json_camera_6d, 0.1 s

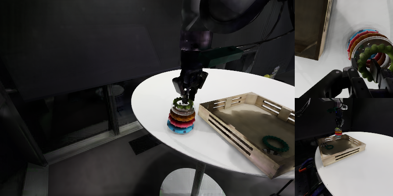R 144 3 494, 4 88 48, -86 28 -43, 27. Camera 360, -4 -88 -48
{"arm": {"position": [0.144, 0.003, 0.494], "rotation": [0.509, 0.394, -0.765, -0.860, 0.276, -0.430], "gripper": 0.027}}

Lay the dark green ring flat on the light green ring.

{"arm": {"position": [0.151, -0.022, 0.478], "rotation": [0.508, 0.395, -0.766, -0.860, 0.277, -0.428], "gripper": 0.028}}
